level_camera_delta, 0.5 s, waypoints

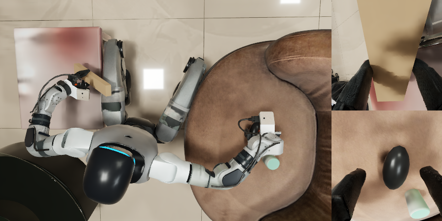R 298 1024 -214, -3 100 6, 100 2 0, 73. L -367 1126 -18, 49 79 37, -19 51 -84, 46. Camera 1546, -4 99 -13, 100 4 0

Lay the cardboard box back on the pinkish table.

R510490481493507497501 L391556405464478546456
